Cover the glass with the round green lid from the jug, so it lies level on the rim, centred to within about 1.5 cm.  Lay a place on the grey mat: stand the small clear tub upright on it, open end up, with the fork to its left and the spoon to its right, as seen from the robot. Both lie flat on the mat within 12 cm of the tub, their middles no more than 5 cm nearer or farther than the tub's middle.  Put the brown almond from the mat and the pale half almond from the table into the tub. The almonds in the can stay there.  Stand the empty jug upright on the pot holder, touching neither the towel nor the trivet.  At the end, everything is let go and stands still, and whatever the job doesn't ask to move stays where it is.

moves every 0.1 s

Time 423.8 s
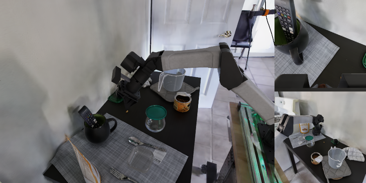C535 R488614383439579497496500600014

R517494452498506491500
R514506462498505491500
R515507465498506491500
R515502466499507492500
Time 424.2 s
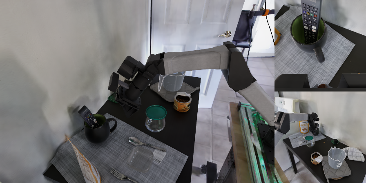C535 R490615368445583497498502600014

R514496463499508493500
R512493472500506495500
R511492466499505495500
R511493463499506495500
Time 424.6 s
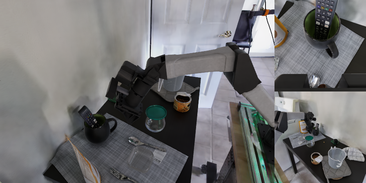C535 R492615358450587499503502600014

R512492460499507494500
R508491469500506496500
R507493467500506497500
R508501467500507495500
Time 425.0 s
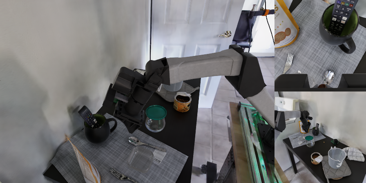C535 R494613346454589501507502600014

R511507463500508493500
R508507473500506494500
R508522474499506494500
R510539478499506491500
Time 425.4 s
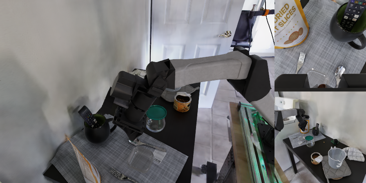C535 R496611336455589503511502599014

R512550479500507490500
R510547484500506491500
R507546487500504493500
R502540490500503496500
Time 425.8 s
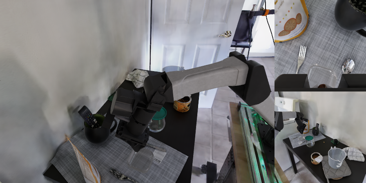C535 R499620331462592505516501599014

R499536494500502498500
R499534496
R499533496
R499531496
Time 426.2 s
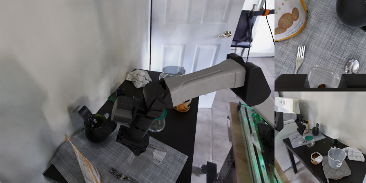C535 R499625331463593506517501598014

R499529496
R499529496
R500529497
R501529497
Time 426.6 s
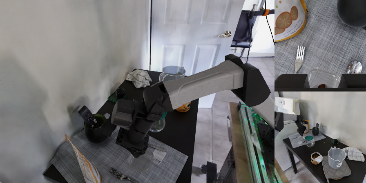C535 R498627331462592505518501598014

R502527497500500497500
R502524497500500497500
R502521497
R502519497
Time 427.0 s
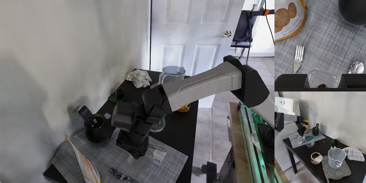C535 R498629331463593506518501598014

R502519497
R502518497
R502517497
R503513498
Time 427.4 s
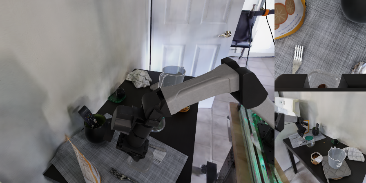C535 R499633330464593506518501598014

R502507499
hold
R498497500
R498496500
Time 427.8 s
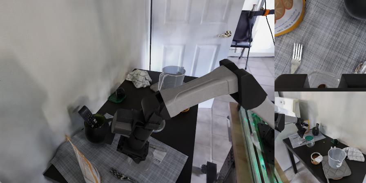C535 R499634330465593506518501598014

R499497501
R499497501
R499497500
R499497500
R499497500
R499497500
R499497500
R499497500
R499497500
R499497500
R499497500
R499497500
R500498500
hold
